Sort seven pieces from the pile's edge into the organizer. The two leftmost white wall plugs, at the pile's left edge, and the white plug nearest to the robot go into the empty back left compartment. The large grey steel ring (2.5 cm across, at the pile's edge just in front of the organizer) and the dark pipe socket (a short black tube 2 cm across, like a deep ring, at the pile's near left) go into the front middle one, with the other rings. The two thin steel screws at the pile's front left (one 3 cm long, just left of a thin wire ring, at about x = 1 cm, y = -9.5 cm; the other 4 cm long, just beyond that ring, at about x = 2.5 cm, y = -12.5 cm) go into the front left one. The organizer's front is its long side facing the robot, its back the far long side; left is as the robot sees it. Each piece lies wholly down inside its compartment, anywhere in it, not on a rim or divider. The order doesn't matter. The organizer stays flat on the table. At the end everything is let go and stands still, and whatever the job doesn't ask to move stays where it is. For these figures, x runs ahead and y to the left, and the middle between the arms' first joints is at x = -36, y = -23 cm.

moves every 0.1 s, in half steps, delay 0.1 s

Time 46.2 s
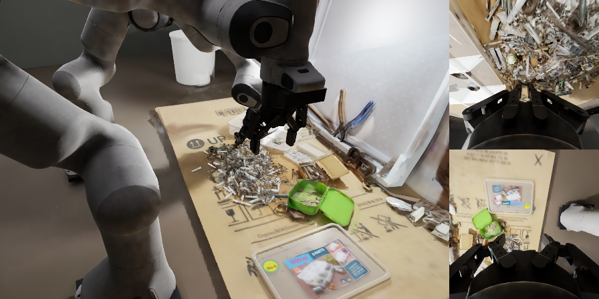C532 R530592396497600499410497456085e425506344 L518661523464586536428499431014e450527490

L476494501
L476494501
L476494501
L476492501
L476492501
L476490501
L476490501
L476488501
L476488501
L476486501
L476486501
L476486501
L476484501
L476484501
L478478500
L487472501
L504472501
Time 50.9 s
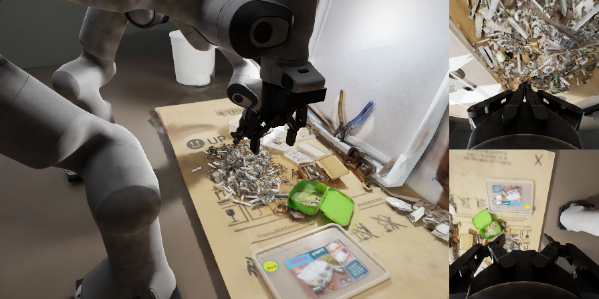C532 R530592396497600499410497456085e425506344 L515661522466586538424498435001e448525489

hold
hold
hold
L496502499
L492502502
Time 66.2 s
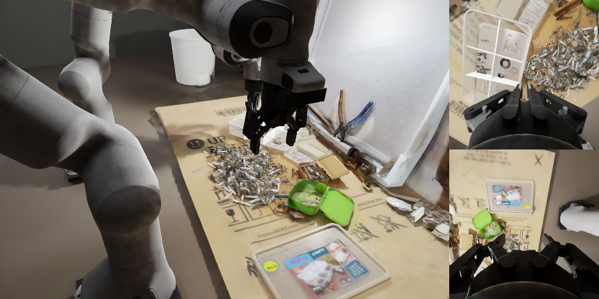C532 R530592396497600499410497456085e425506344 L529635525498600497464496407011e431511501

L423512449509462497500
L423508447509460497500
L422506444508458496500
L427506447508462496500
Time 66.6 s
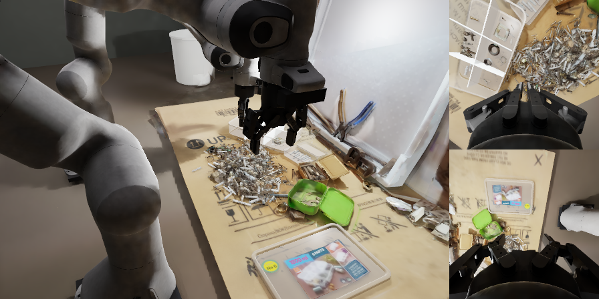C532 R530592396497600499410497456085e425506344 L519637516497600497482497402011e425507499

L424506445508462496500
L423506442508460496500
L428506445506462494500
L428506443506462494500
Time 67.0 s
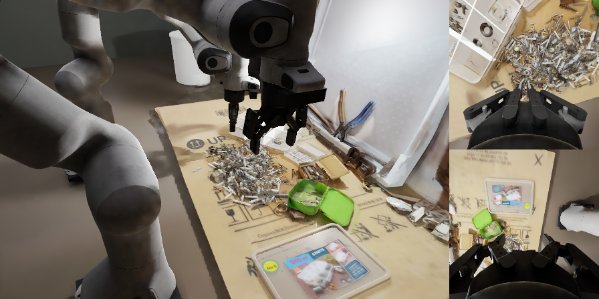C532 R530592396497600499410497456085e425506344 L509638507496600498501498400011e418504497

L425508439506460494500
L430508442507462493500
L428508438506462492500
L427506437504460493500
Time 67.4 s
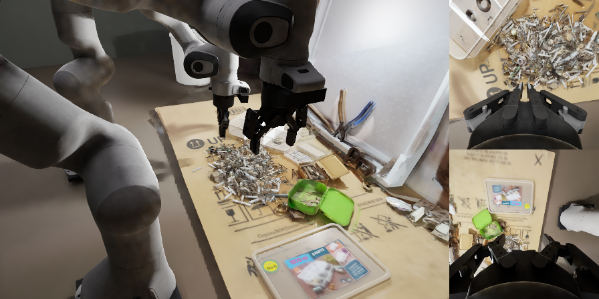C532 R530592396497600499410497456085e425506344 L500639498496600498519499402011e411502496

L430506439504462493500
L430508439504462493500
L428510438506460492500
L433510441506464492500
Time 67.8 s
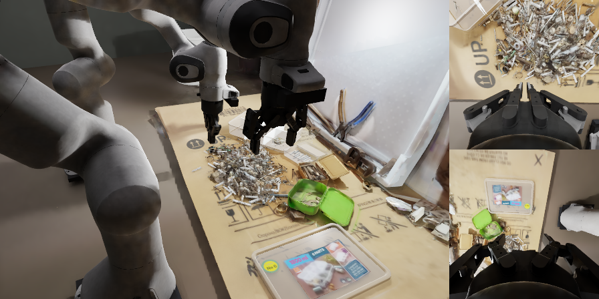C532 R530592396497600499410497456085e425506344 L490640489496600498537500407011e404500496

L435522443504464493500
L440530449504464493500
L446534455503466492500
L458532462503472492500
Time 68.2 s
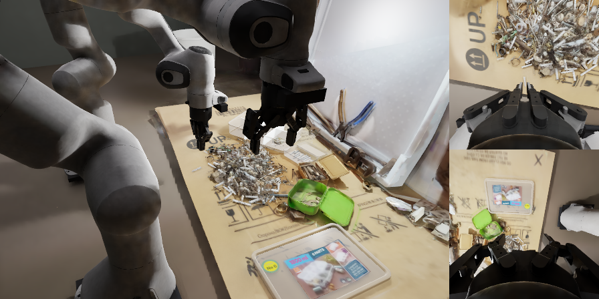C532 R530592396497600499410497456085e425506344 L481643481496600499553501415011e400500495

L470534473502480494500
L482534481502484494500
L488534485502488494500
L493536486501490496500
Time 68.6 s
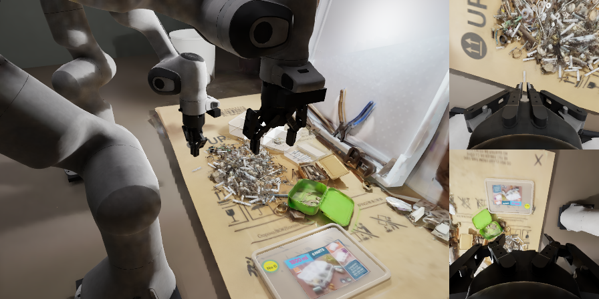C532 R530592396497600499410497456085e425506344 L476646478497600499560501420011e400500494

L493536486501492496500
L494536487501494496500
L494536484501494496500
L494534484501494496500
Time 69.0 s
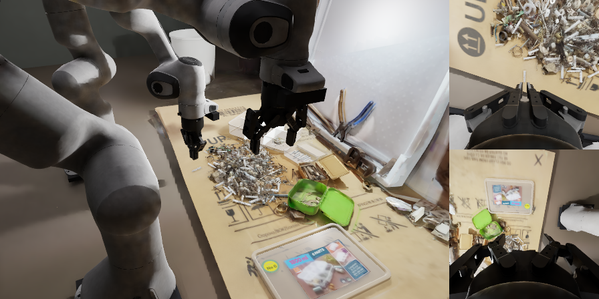C532 R530592396497600499410497456085e425506344 L475649477498600500562501421011e402500493

L496530485501494496500
L496524488501494496500
L498518489
L498514489
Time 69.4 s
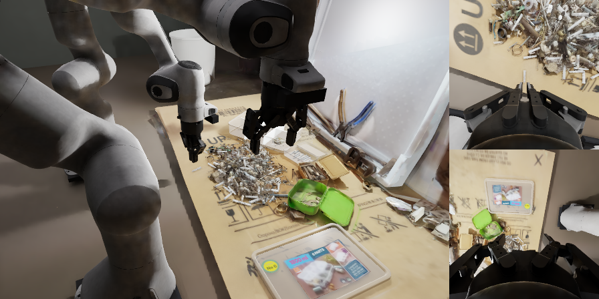C532 R530592396497600499410497456085e425506344 L475652477498600500563501422011e405501492

L498512489
L498512489
L497512491
L497510493
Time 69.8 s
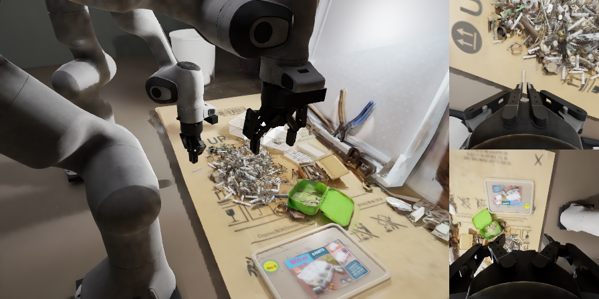C532 R530592396497600499410497456085e425506344 L475653476499600499564500423011e406501492

L499506497
hold
hold
L501498503
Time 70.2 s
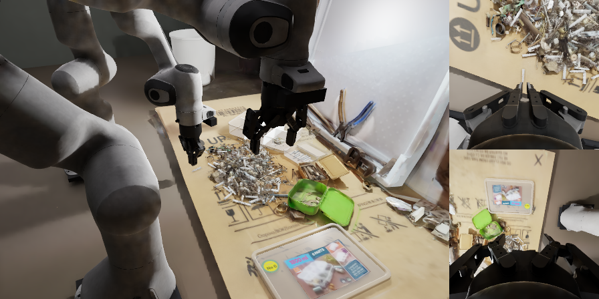C532 R530592396497600499410497456085e425506344 L475654475500600500564500424011e407501492

L501498503
L501498503
L501498503
L501498503
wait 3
L508506513500504500506
L516516520500508500506
L518526527499510502500
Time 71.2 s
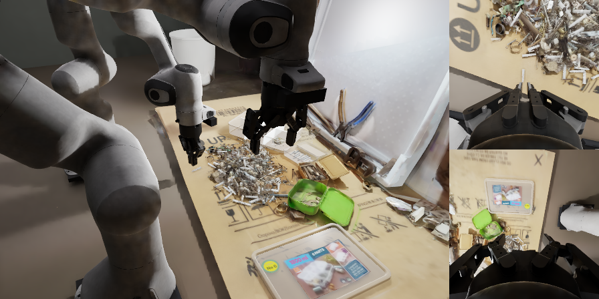C532 R530592396497600499410497456085e425506344 L475654475500600500564500423015e407501492

L520534528499512502500
L517532521501510503500
L517532514501506503500
L514530507
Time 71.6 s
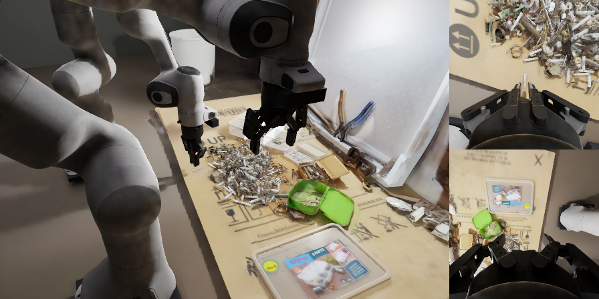C532 R530592396497600499410497456085e425506344 L476657478500600500562500421017e411502492

L514528507
L513528506
L512528508
L512522508
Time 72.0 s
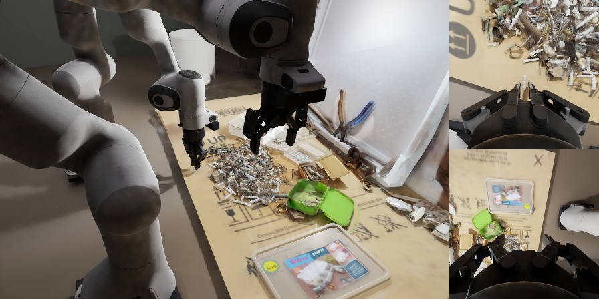C532 R530592396497600499410497456085e425506344 L476660479499600500562500421017e415503491

L512520508
L512518508
L510514507
L510512507
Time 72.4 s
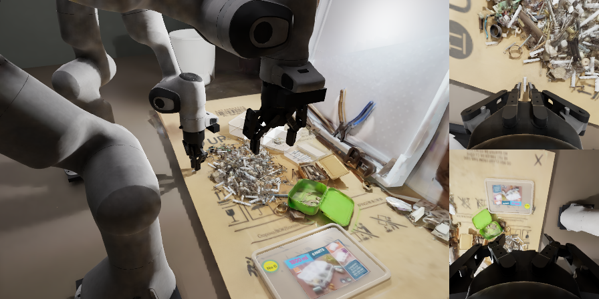C532 R530592396497600499410497456085e425506344 L476662479499600500562501421017e417504490

L510510507
L510508507
L510508507
L510506507
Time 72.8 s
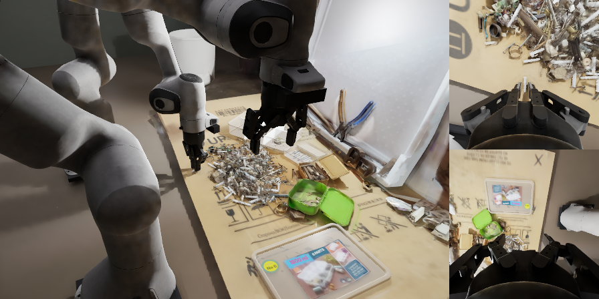C532 R530592396497600499410497456085e425506344 L477662479499600500562501421017e418505490

L508506506
L507506504
L503504502
hold
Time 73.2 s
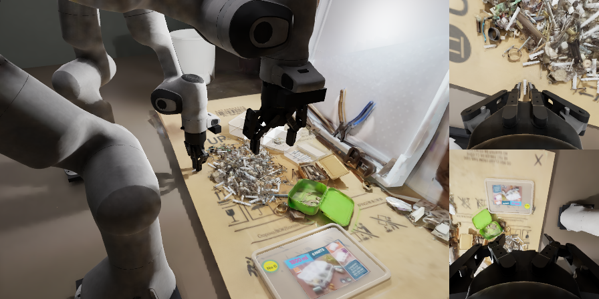C532 R530592396497600499410497456085e425506344 L478663480499600500560501420017e419505490

hold
hold
hold
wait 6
L498498499498500499483
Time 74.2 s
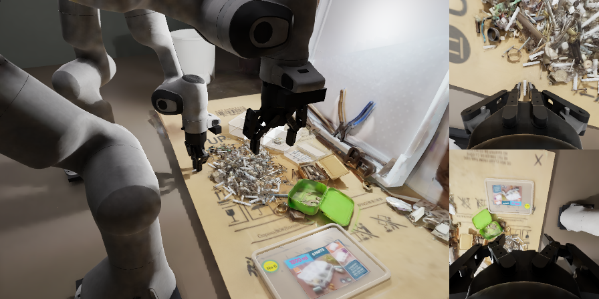C532 R530592396497600499410497456085e425506344 L478663480499600500560501420017e420505490

L498498499498500499483
L497498498500502500485
L497500498500502500494
L497500498500502500494
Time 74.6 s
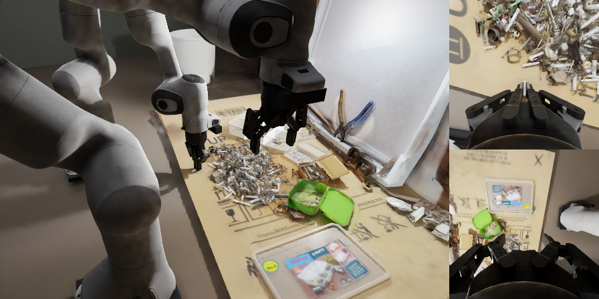C532 R530592396497600499410497456085e425506344 L478663480499600500560500420006e420505490

L497500498500500500494
L497500498
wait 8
L497472501
L497446501
L501402513500512500494
L508366524500524500494
L516372549500532500494
